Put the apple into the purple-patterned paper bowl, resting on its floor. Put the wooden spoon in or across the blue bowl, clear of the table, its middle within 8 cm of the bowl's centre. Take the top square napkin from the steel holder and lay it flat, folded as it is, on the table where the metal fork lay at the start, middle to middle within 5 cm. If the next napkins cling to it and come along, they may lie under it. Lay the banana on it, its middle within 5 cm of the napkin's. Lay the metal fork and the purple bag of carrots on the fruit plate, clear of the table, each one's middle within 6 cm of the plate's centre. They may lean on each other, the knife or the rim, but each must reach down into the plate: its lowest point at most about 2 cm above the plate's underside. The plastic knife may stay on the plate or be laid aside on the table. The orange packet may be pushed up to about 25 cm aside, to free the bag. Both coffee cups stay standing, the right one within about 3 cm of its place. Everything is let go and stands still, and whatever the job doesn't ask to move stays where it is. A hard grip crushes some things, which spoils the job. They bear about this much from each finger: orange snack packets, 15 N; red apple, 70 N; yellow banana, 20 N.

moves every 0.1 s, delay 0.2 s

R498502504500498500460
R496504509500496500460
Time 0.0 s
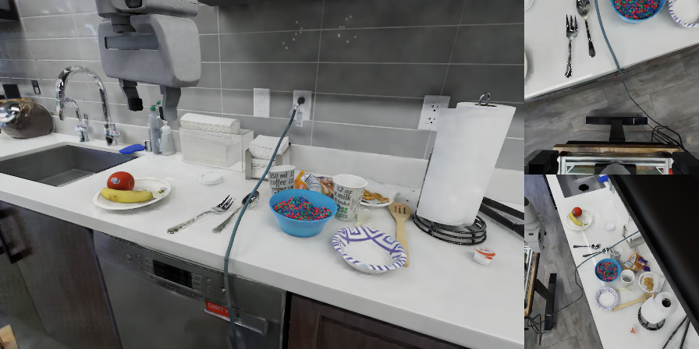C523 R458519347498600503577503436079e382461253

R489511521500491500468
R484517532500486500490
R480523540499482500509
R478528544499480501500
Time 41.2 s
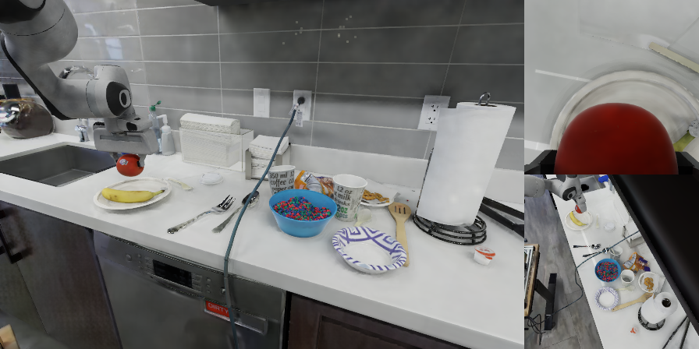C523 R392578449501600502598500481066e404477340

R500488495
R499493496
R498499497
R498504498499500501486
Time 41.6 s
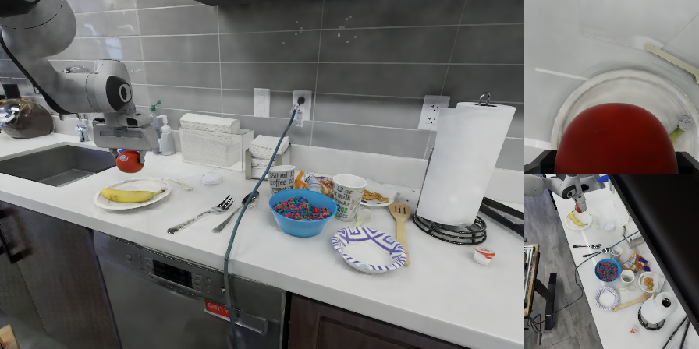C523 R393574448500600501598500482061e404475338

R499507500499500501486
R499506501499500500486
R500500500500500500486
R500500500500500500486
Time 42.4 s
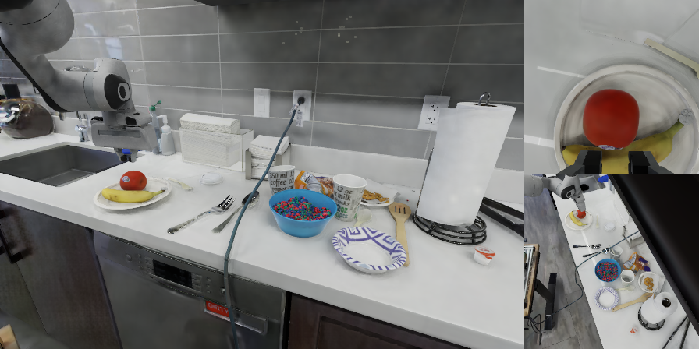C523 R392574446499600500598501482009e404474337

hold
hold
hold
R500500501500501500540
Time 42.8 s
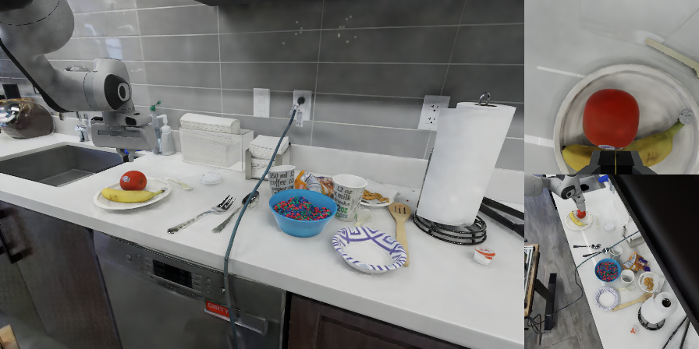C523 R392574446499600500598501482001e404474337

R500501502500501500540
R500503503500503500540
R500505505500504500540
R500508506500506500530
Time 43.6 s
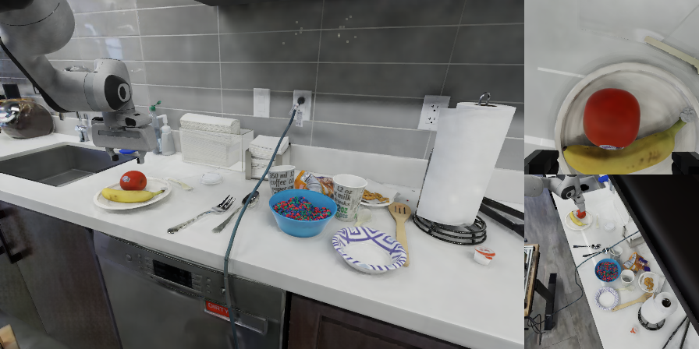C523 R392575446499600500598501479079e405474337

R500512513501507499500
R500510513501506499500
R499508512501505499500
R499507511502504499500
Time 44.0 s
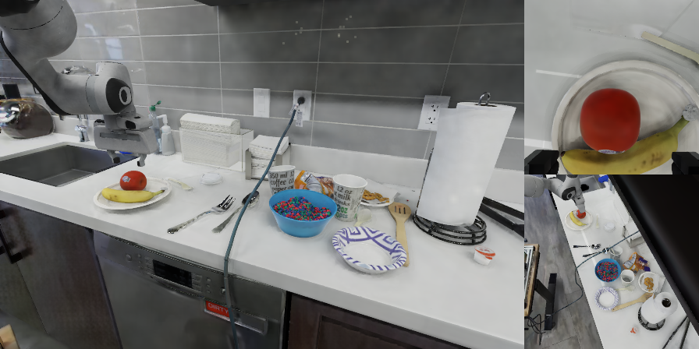C523 R392577446499600499597501475079e405475338

R499506510502504499500
R499505510502504499500
R499505509501503499500
R498504507
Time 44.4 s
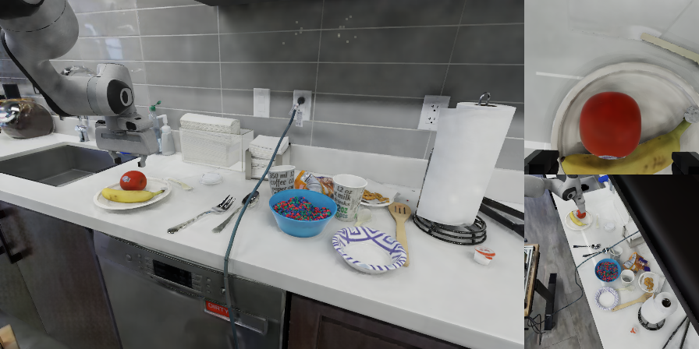C523 R393577447498600500596501473079e405476339

R498502504
hold
hold
R502498499
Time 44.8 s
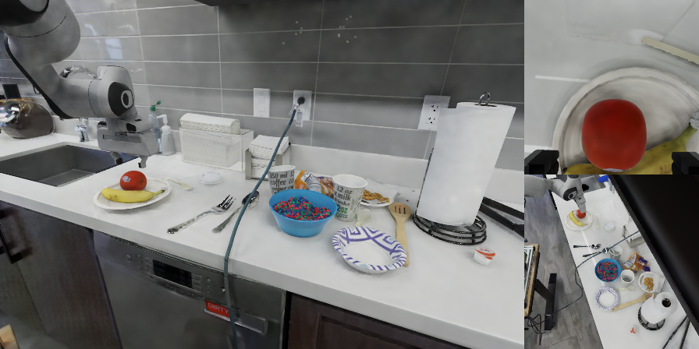C523 R392579449499600500596501471079e404478341

R502499498
R501499498
R501499498
R500499498
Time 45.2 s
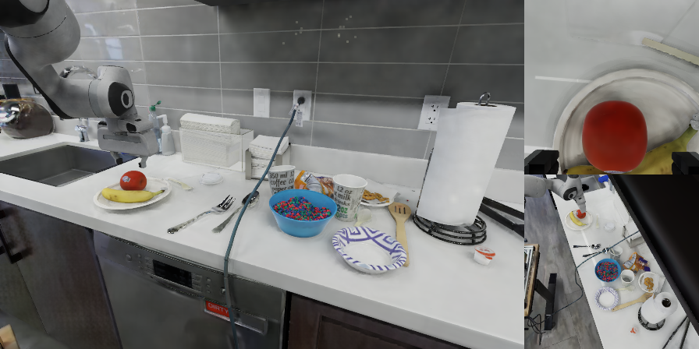C523 R392579449499600501596501471079e404478341

R500499498
R500499498
R500499498
R500499498
R500499498
R500499498
R500499498
R500499498
R501499498
R501499498
R500499498
R501499498
R501500498
R501500497
R501500498
R501500498
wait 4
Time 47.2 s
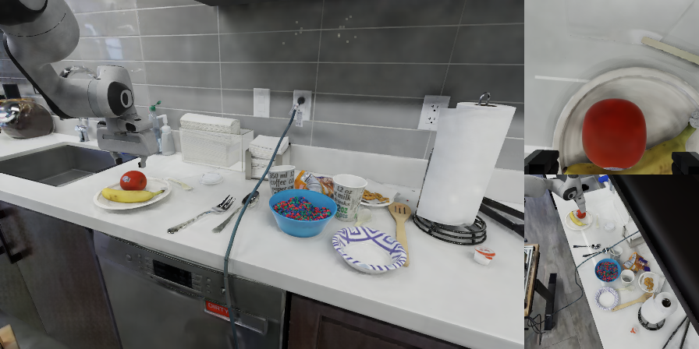C523 R392578449499600500596501471079e404477340

hold
R500504500
R500507500
R500517500
R500525500500500499500
R500531502
R500534504
R500530506
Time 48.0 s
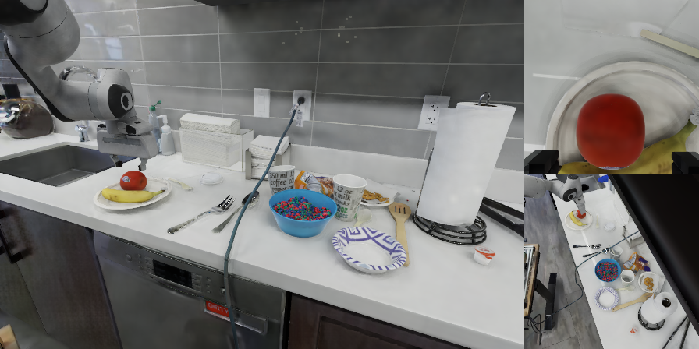C523 R392581447500600499596500471079e404478341

R500526507
R500522508
R500518508
R501517508
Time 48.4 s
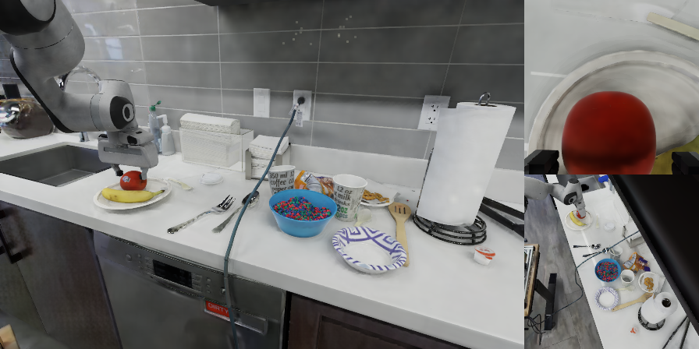C523 R392588446500600498596499472079e404480343

R501517508
R501517508
R501515508
R501514508
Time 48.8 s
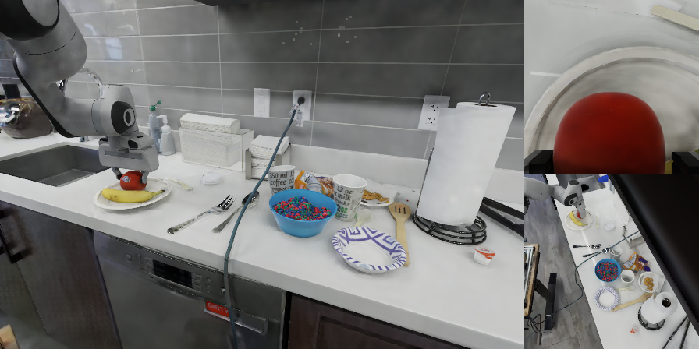C523 R392591446500600498596500472079e404481344

R501514508
R501512508
R501510508
R501509508
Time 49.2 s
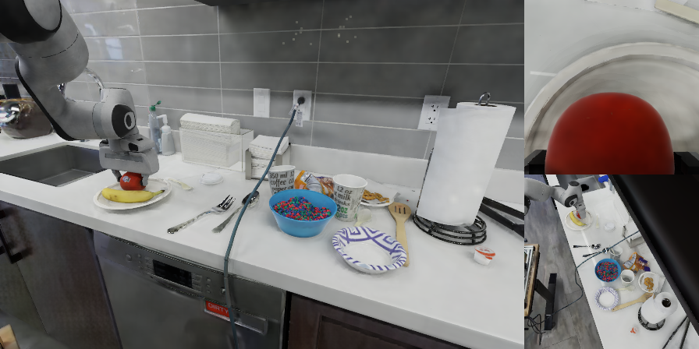C523 R392593446500600498596500472079e404482345

R501508509
R501507508
R500505507
R499503506
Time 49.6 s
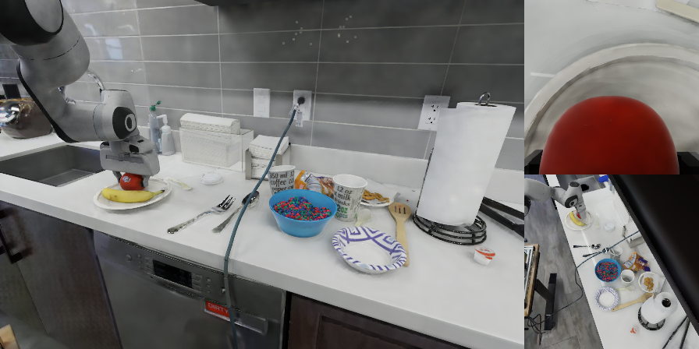C523 R392595447500600499596500472079e404483345

R499501505
R499501503
R499501502
hold
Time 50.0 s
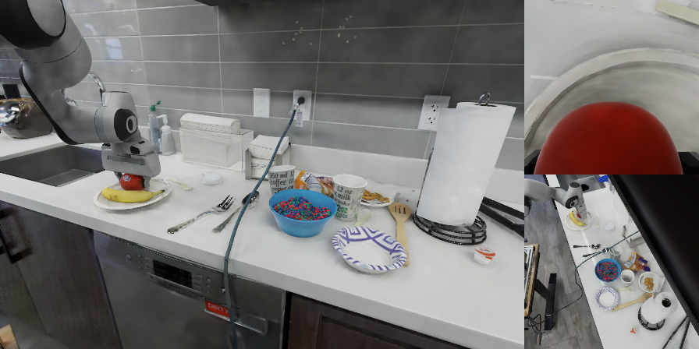C523 R393595448500600500596500471079e404484346

hold
R500500498
R500500498
R500500498
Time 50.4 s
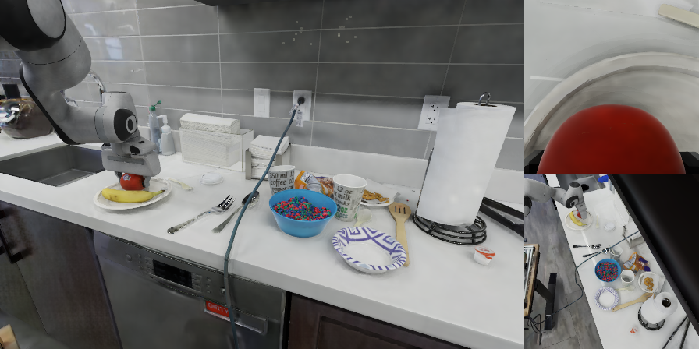C523 R392596449500600501596500471079e403484346

R500500498499499500494
R500500498499499500494
R500500498
hold
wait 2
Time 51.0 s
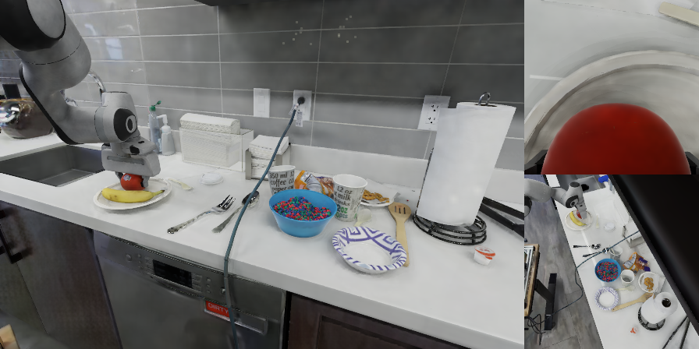C523 R392596449500600500596500471070e403484346

R501500499500500500494
R501500499500500500494
R501500499500500500487
R501500499500500500487
R501500499500500500494
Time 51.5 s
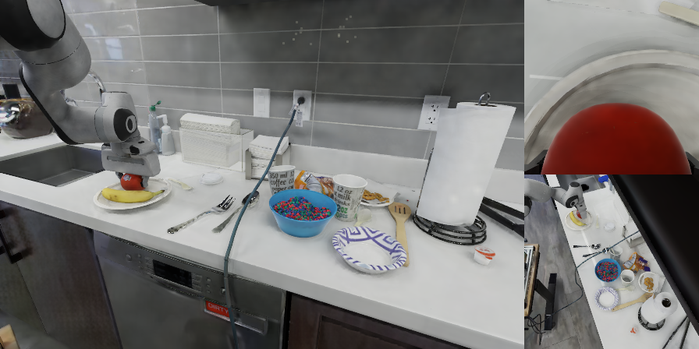C523 R392596448500600500596500471067e403484346

R501500499500500500494
R501500499500500500494
R501500499500500500504
hold
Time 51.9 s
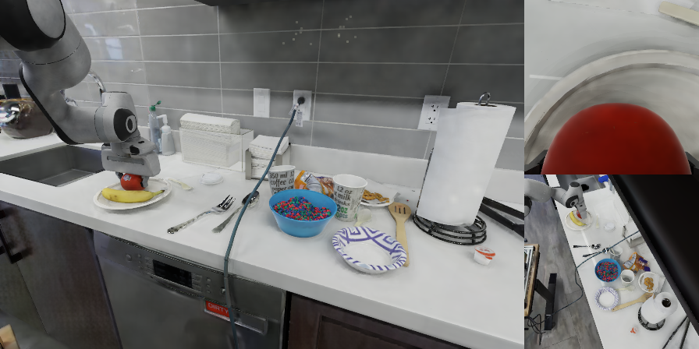C523 R392596448500600500596500471067e403484346

hold
R500498499
R500497499
R501492499
R501487499
R502478498
R504468498
R504461499
R505456499
R504461499
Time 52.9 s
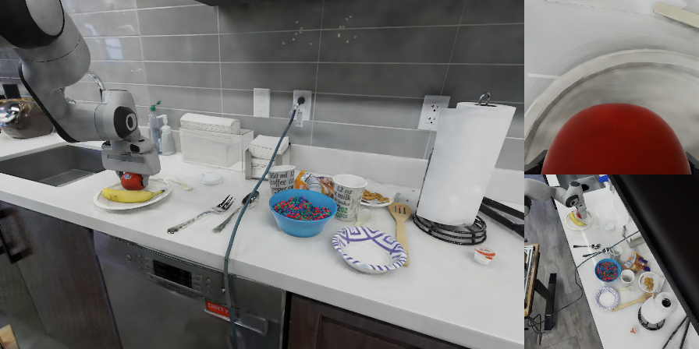C523 R393594448501600499596499471067e404483346

R502467498
R500477498
R498484498
R498488498
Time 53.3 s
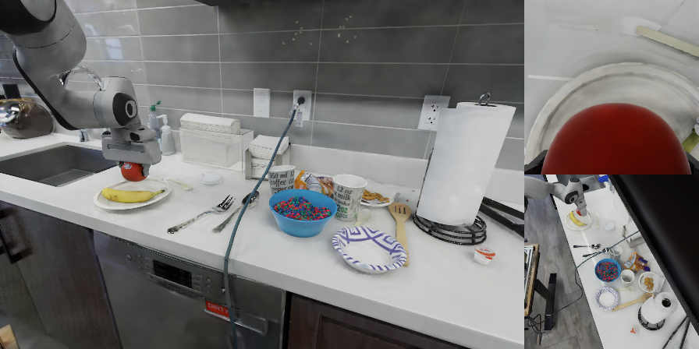C523 R395585448502600499595498470067e404480343

R498489498
R498489498
R498490498
R498491498
R498495497
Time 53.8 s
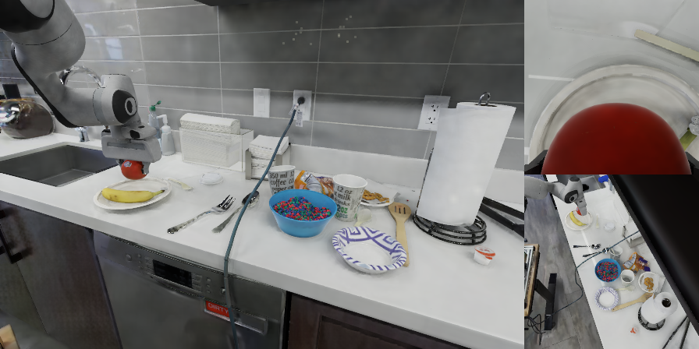C523 R395584448502600499596498471067e404479342

R498498498
R498501499
R498502500
R499502501
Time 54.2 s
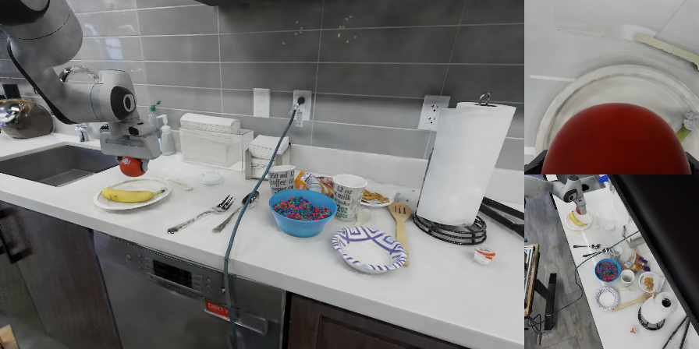C523 R395581447501600500596499471067e404478341

R499501502
R500501502
R500501502
R500501502
